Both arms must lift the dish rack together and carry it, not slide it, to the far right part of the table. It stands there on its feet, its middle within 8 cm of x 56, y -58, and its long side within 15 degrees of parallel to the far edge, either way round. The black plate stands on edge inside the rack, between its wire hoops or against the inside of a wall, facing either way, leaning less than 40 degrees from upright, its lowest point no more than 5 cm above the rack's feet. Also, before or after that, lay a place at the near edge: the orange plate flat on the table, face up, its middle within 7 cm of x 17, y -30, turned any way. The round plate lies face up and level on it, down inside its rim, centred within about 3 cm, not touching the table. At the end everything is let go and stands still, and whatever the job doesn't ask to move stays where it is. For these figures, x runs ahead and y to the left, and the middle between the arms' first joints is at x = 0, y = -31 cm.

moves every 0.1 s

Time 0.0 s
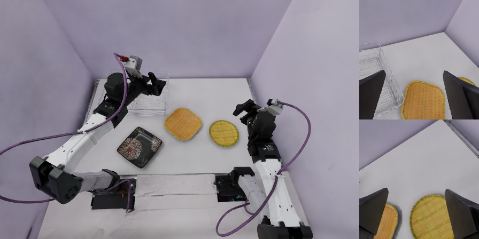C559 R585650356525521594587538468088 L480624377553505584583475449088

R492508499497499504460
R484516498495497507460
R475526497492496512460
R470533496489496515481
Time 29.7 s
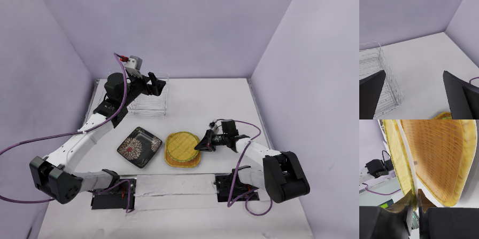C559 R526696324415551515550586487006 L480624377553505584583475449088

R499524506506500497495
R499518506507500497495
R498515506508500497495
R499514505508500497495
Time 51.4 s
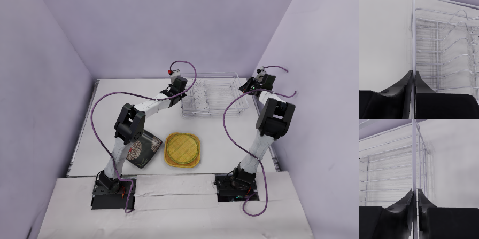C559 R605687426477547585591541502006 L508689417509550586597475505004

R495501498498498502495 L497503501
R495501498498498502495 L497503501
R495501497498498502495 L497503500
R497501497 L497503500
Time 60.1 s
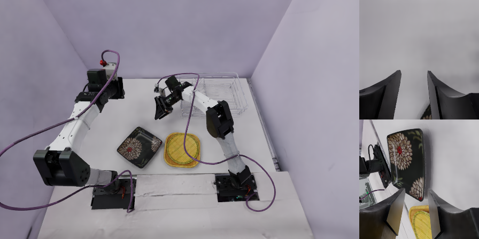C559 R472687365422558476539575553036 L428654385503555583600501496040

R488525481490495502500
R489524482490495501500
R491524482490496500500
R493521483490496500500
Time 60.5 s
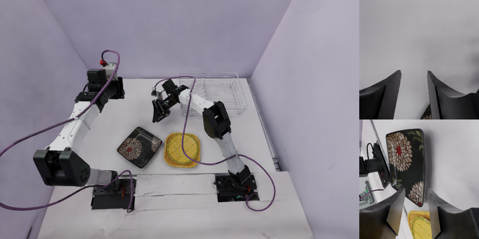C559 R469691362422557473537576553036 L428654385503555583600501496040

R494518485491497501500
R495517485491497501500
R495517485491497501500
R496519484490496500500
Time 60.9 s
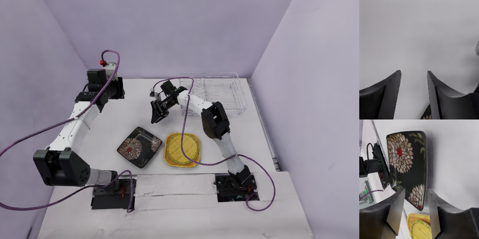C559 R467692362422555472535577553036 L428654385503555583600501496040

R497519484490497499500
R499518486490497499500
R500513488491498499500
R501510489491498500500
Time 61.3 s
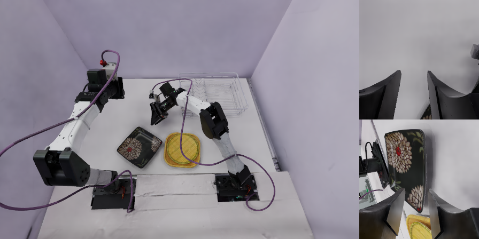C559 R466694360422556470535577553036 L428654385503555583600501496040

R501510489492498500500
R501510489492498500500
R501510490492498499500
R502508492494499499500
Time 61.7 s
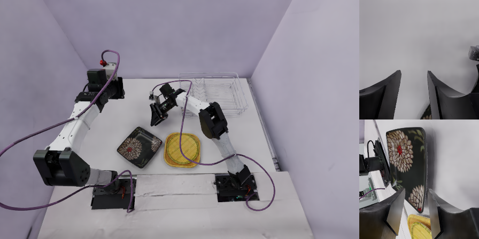C559 R466696359422554467534580550036 L428654385503555583600501496040

R502505494496499499500
R502500496
R501498498
R501498499
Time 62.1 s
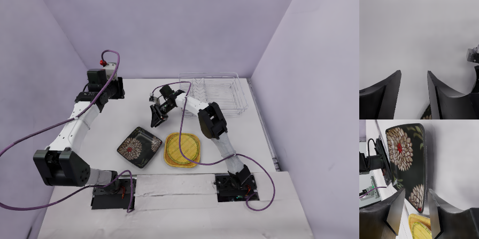C559 R466697358423553465534581547036 L428654385503555583600501496040

hold
hold
hold
hold
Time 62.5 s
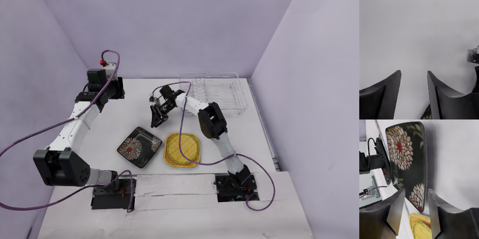C559 R467697357423553464535581547036 L428654385503555583600501496040

hold
R500498501
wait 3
R494511495501501501494
R490521490501501501494
R488525488
R485518490504501502500
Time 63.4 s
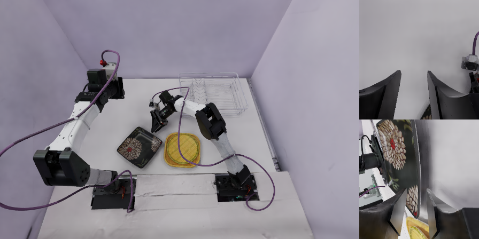C559 R466705352424553462536582544031 L428654385503555583600501496040

R484511496506501504500
R488510500506502503500
R489506501505503502500
R490504502505503502500
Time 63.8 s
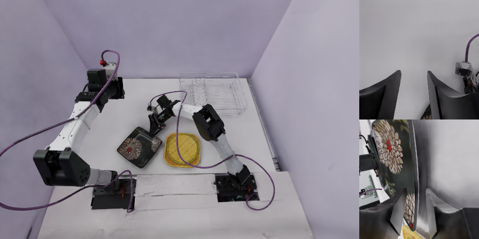C559 R463708349424552462534583545031 L428654385503555583600501496040

R491503501505503501500
R491502500505502501500
R493502501505502500500
R494502500504502500500
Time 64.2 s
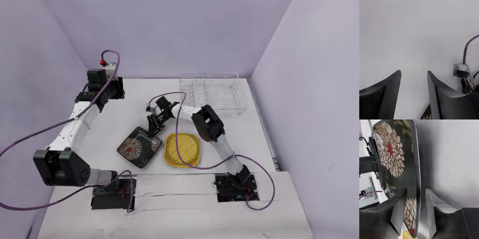C559 R460709348423551462533583545030 L428654385503555583600501496040

R494503499504502499500
R495504498504502499500
R496504499504502499500
R497504500504502499500
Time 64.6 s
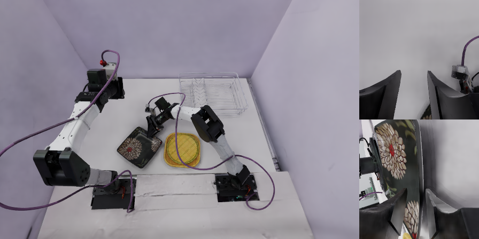C559 R459709347422550462532583545030 L428654385503555583600501496040

R499504502504502498500
R500504503504502498500
R500504503504502498500
R500504503504502498500
R500504503504502498500
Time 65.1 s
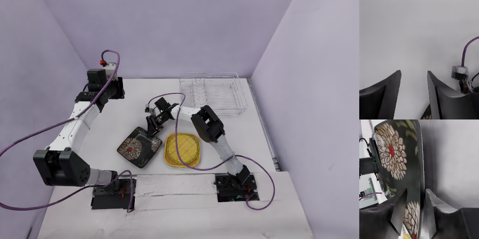C559 R459709347422551463532583546030 L428654385503555583600501496040

R500504503503502498500
R500504503
R500503503
R500503502
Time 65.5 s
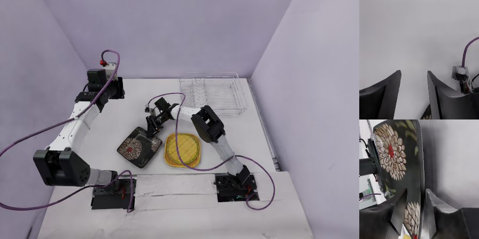C559 R459709347422552464533582547030 L428654385503555583600501496040

R500503502
R500503502
R500503502
R500502502
R501502501
R501502501
R501502501
R500502501
R501502501
R500502501
R500502501500500500471
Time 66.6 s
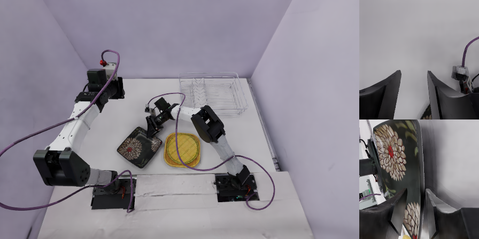C559 R459709347422553466534581547024 L428654385503555583600501496040

R500502501500500500471
R500500499499499501482
R500498497499498502494
R500498497499498502494
R500499498499498501494
R500490498
R500482498499498502494
R500471498498499502494
R500459498498499502494
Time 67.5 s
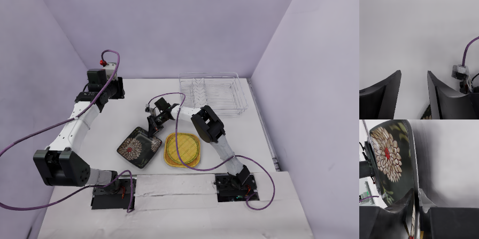C559 R459710348423554467536581547007 L428654385503555583600501496040

R500460498498499502494
R500463499498499503494
R499465499499499504495
R498465499499499504495
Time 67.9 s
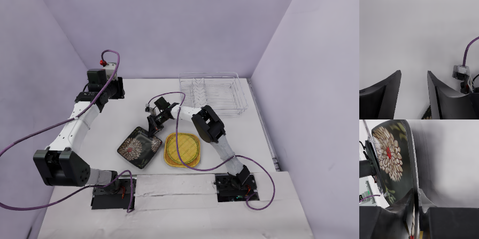C559 R460709347423555466537580547007 L428654385503555583600501496040

R498465499499499504495
R498465500499499504495
R497467500499499504495
R495470500499499505495
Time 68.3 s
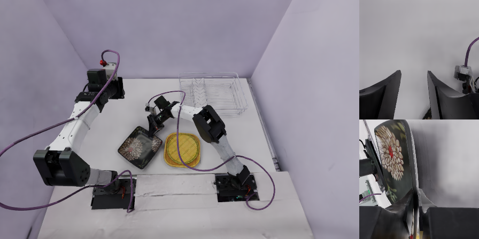C559 R460707347425557466539579547006 L428654385503555583600501496040

R494475499499499506495
R494478499498498507495
R494482499498498506495
R494486498497498506495
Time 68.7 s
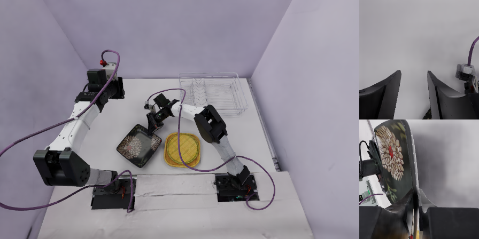C559 R459702348424556468537579549006 L428654385503555583600501496040

R496491495496498504495
R498495494496498503495
R499497496497499502495
R499499498
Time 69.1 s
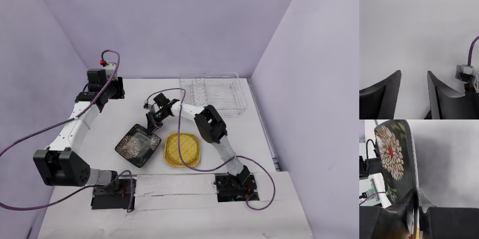C559 R459700347423553465534581547006 L428654385503555583600501496040

hold
hold
R500503501
R501503501
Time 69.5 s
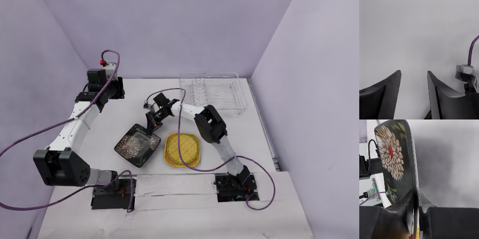C559 R458700347422552465533582547006 L428654385503555583600501496040

R501503500
R501503500
R501503499
R501503500
R501503499
R508497502504499498495
R514490505508498497495
R526477510515497495495
R536466515521496493495
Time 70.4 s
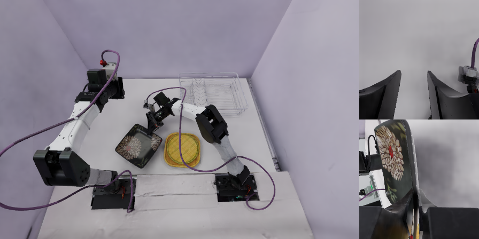C559 R461697346424554464532580551006 L428654385503555583600501496040

R544458522527496491495
R548455527530496490495
R550458529531495488495
R552463526531495486495
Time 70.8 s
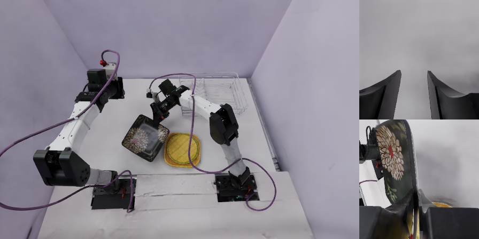C559 R471679352426562476530564571006 L428654385503555583600501496040

R554468524530495484495
R556470523530495483495
R557468524530495483495
R557466526531495483495
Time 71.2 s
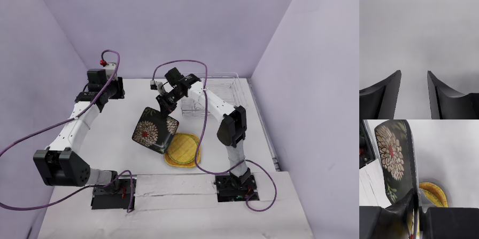C559 R483666357431571488529542586006 L428654385503555583600501496040

R558464528531496483495
R559464528531496482495
R561465529531496482495
R562465529532496481495
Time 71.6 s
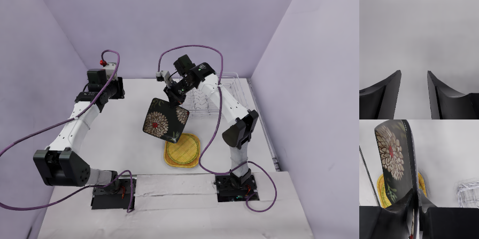C559 R495652362435576504526517595006 L428654385503555583600501496040

R563467530532496481495
R564466532533496481495
R564466534533496481495
R565466536534497481495
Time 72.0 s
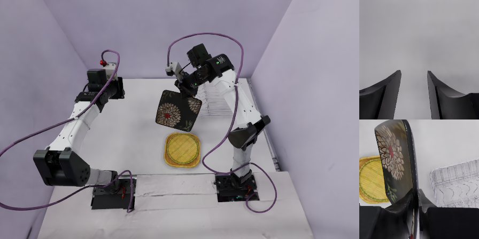C559 R508639367439577520521491597006 L428654385503555583600501496040

R566467537534497480495
R566469538535497480495
R564472538535497480495
R561476540535498481495
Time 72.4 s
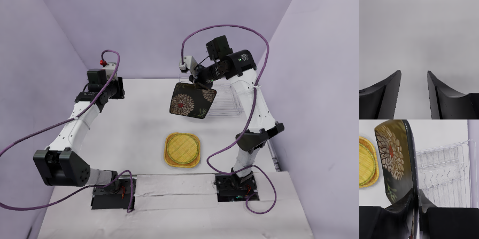C559 R524629371442574535514467593006 L428654385503555583600501496040

R548487537529499482495
R543496541530499482495
R540501546532499482495
R537513547534499483495
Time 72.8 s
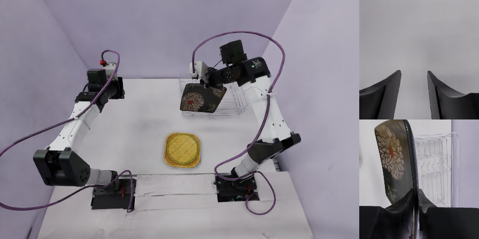C559 R534630372445571544507452587006 L428654385503555583600501496040

R533512546534500484495
R525506545534501486495
R517499544530502488495
R515496545526504489495
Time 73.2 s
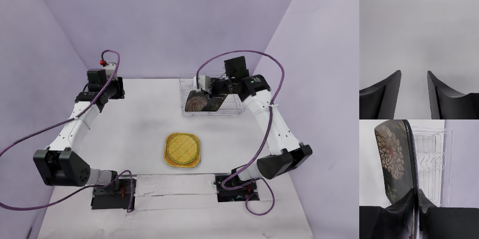C559 R537638373445567550500440580006 L428654385503555583600501496040

R515495542522506489495
R516496539519507490495
R517497535517508490495
R518498533516508490495
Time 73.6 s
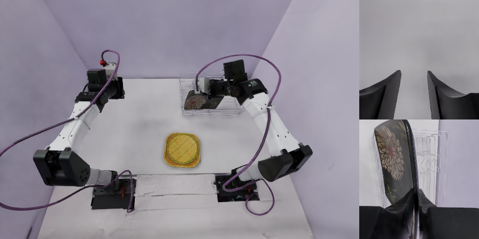C559 R537639375444563553500436577006 L428654385503555583600501496040

R519500532515508489495
R519501532514508489495
R519497532514508489495
R519495530513508489495
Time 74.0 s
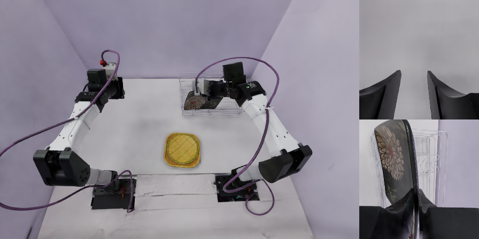C559 R536641376444563553500435576006 L428654385503555583600501496040

R519494529513509489495
R519494529513509489495
R519494529513509489495
R519494529513508489495
R518494528512508490495
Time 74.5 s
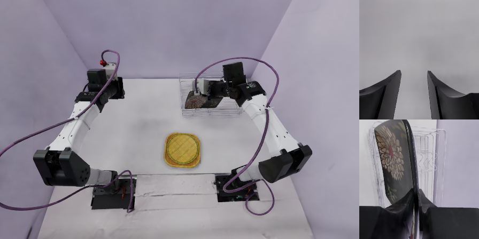C559 R537641377445563556499433574006 L428654385503555583600501496040

R517494526511508491495
R515496522508508493495
R513499518506507494495
R510501512503506496495
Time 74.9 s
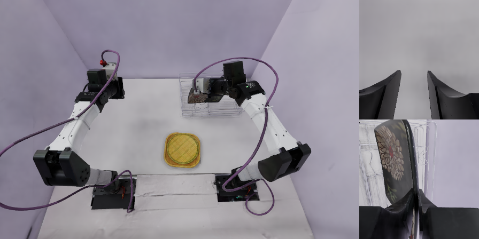C559 R540639382450561562497427569006 L428654385503555583600501496040

R507501507501504497495
R505501502500503498495
R502500500
hold
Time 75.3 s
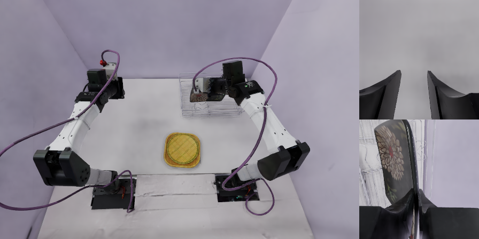C559 R542640384454561564498427568006 L428654385503555583600501496040

R499499498
R499499498
R498499498
R499499498
R499499498
R499499498
R499499498
R499499498
R495502499
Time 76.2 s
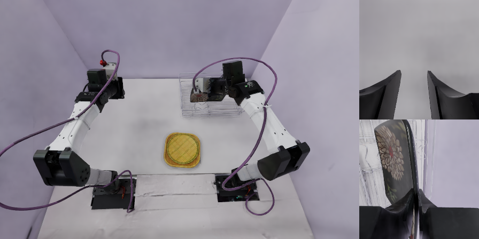C559 R542640383455562564498427568006 L428654385503555583600501496040

R491505501500500501495
R489509502
R488512503
R490517504
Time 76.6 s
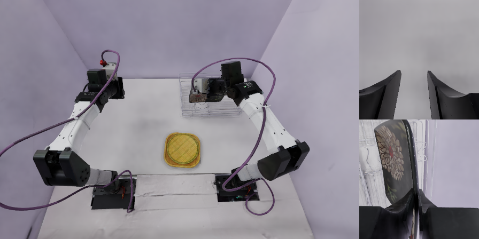C559 R540641383454561564497427568006 L428654385503555583600501496040

R494521504
R497522504
R498520503
R498517503502502502495
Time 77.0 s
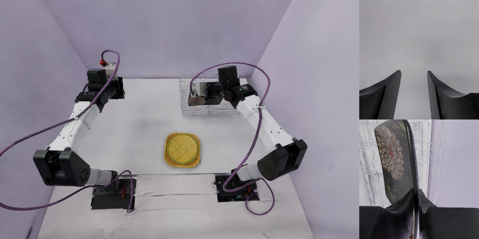C559 R539648383454563562497429570006 L428654385503555583600501496040

R497515503503502502495
R498516499505501502495
R498516496506501502495
R498515492507501502495
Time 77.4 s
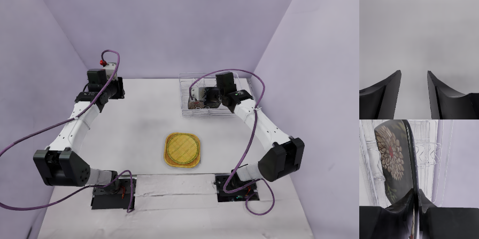C559 R539657383455564562497430571006 L428654385503555583600501496040

R498510491508501502495
R498500495509501503495
R498498497509501503495
R498498499509501503495
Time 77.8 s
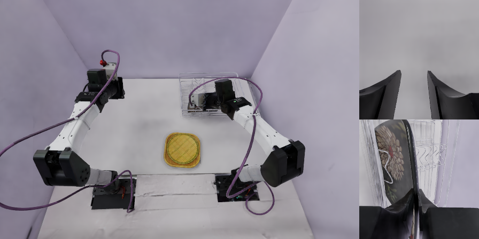C559 R539661381454563563497428569006 L428654385503555583600501496040

R498500498508501503495
R498500497507501502495
R499499497506501502495
R498498498507501502495
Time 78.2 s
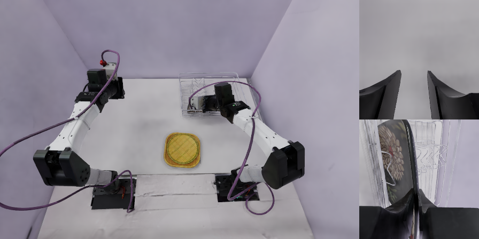C559 R539664380454561564497427568006 L428654385503555583600501496040

R499498498507501502495
R499500497507501502495
R499501497506501502495
R499501497505501501495
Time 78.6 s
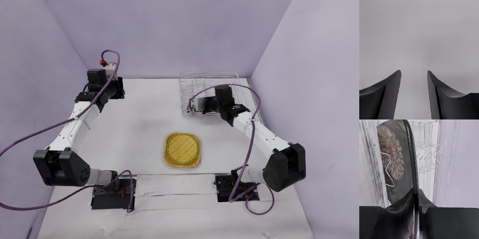C559 R539664380453558567498424565006 L428654385503555583600501496040

R499500497504501501495
R499500497503501501495
R500500497
R500500497
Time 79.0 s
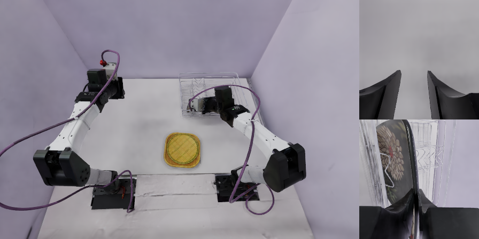C559 R539664380453557567498423564006 L428654385503555583600501496040

R500500497
R500499497
hold
hold
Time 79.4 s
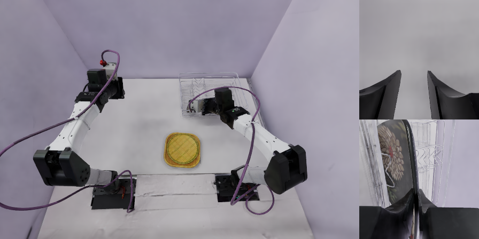C559 R539665379453556568499422563006 L428654385503555583600501496040

hold
hold
hold
R500499500500500500531
R500499500500500500531
